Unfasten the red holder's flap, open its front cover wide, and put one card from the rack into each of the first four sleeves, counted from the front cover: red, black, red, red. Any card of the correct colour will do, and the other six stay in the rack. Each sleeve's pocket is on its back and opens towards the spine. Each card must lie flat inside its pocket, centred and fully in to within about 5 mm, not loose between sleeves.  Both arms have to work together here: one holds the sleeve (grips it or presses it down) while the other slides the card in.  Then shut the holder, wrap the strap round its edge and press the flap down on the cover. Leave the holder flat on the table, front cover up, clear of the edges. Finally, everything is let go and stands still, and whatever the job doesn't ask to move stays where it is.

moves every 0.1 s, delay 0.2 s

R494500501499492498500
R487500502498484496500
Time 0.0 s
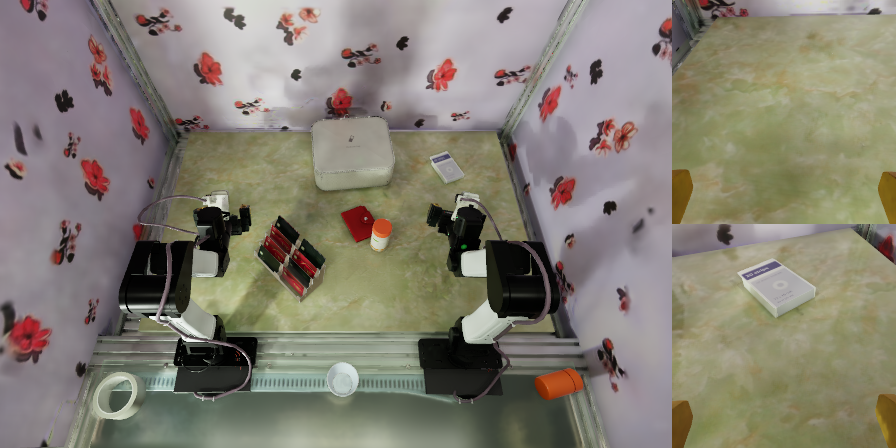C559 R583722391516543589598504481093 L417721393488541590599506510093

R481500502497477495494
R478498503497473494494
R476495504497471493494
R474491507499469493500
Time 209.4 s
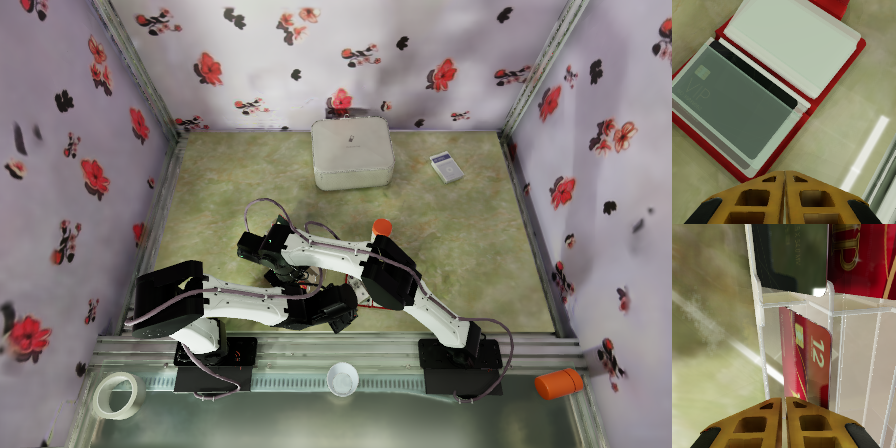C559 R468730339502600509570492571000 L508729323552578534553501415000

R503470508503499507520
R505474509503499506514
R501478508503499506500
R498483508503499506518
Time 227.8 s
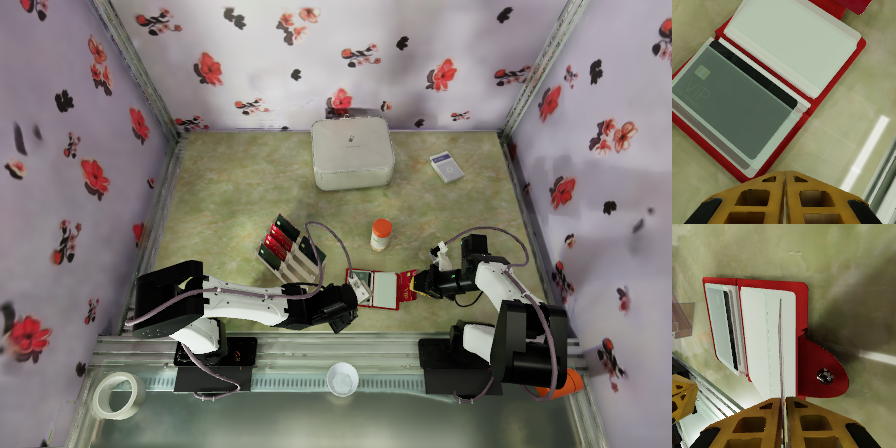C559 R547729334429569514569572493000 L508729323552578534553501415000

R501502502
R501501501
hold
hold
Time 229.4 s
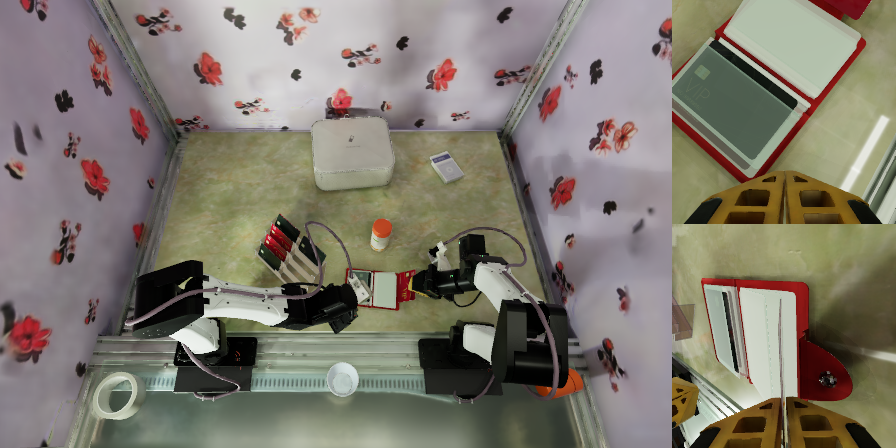C559 R545730334429569513569572492000 L508729323552578534553501415000

R494501502
R492500501
R494499502
R497498503
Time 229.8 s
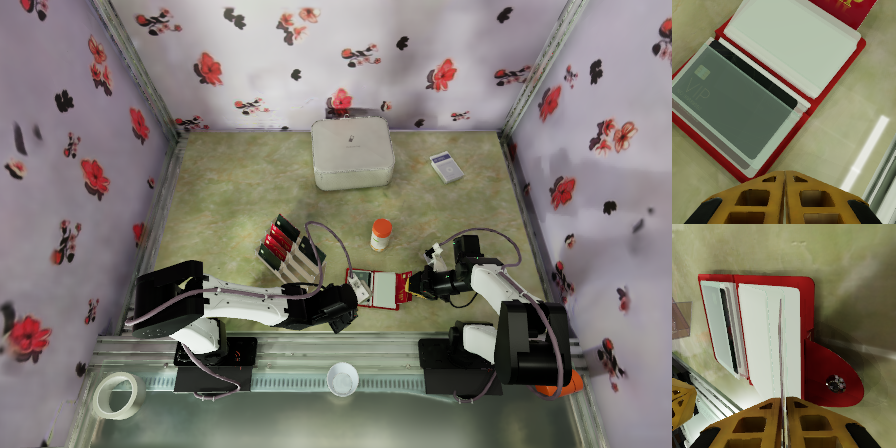C559 R544731334429569512569572491000 L508729323552578534553501415000

R499499504
R500499502
R500499502
hold
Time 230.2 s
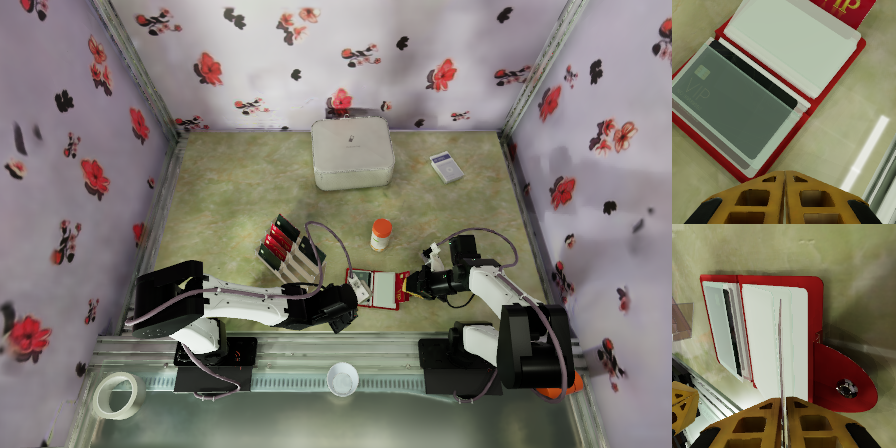C559 R542731334429570512569572491000 L508729323552578534553501415000

hold
hold
hold
hold
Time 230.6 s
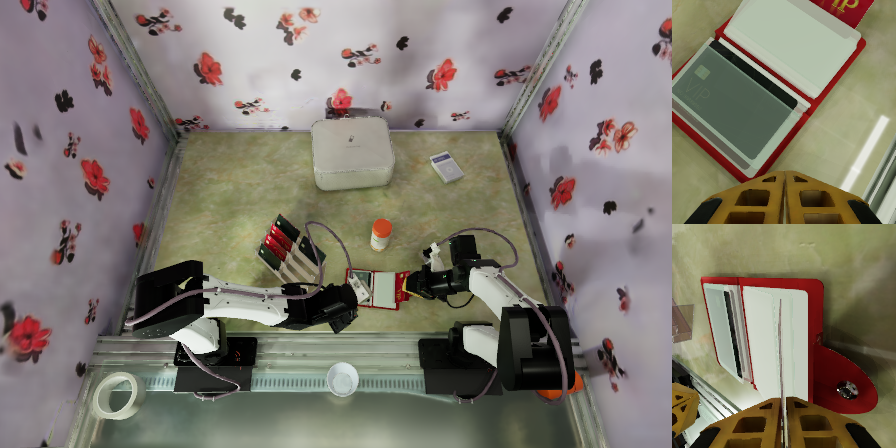C559 R542731334429570513569572491000 L508729323552578534553501415000

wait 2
R496496498
R492493496
R487487497
R485485499
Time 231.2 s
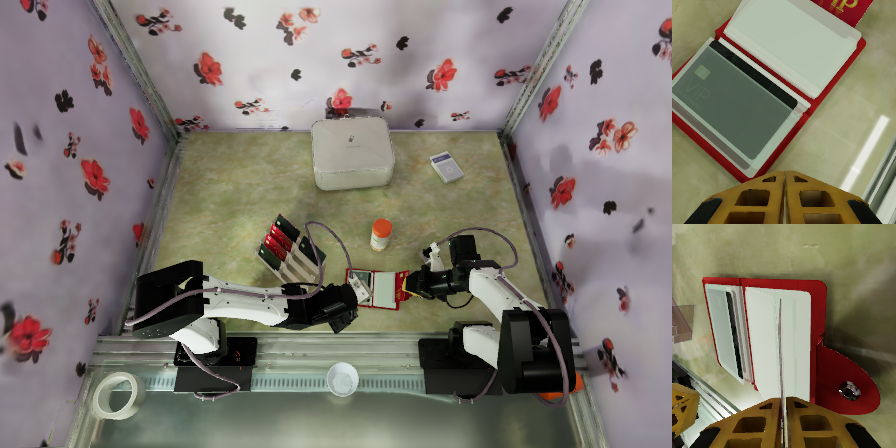C559 R542730334430570514569572493000 L508729323552578534553501415000

R483486502497502500500
R482485506498503500500
R480485511500504501500
R478484515502505503500
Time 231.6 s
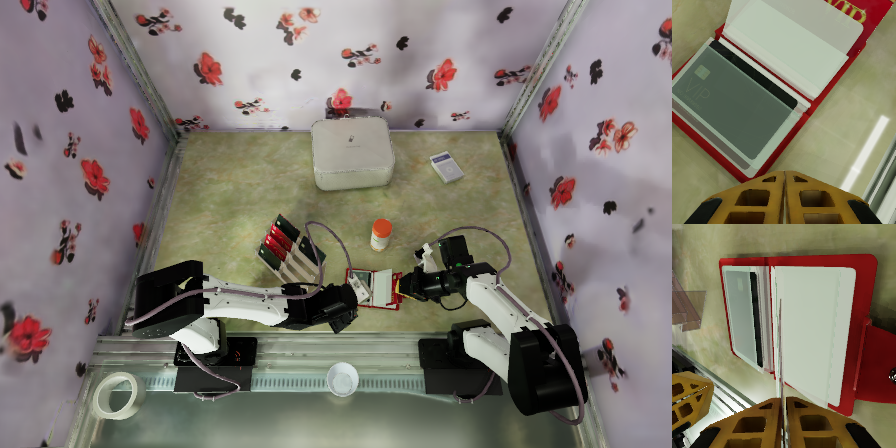C559 R536727331430570510570571493000 L508729323552578534553501415000

R476487517503505505500
R474491518503505506500
R474498517503504506500
R474506514502504505500
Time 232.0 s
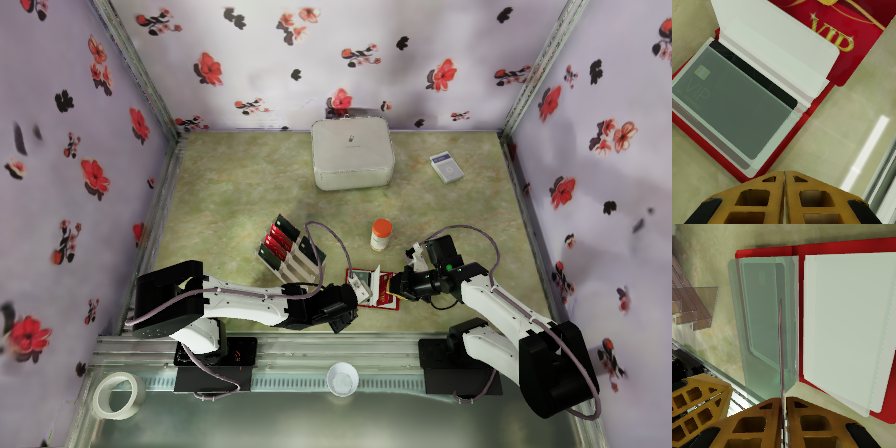C559 R530725331428569510569572492000 L508729323552578534553501415000

R477513513502504505500 L497501506502496497500
R479515514503504505500 L494502512504492495500
R495504515505504507500 L492503516505489494500
R508494514506504508500 L492501517505488493500
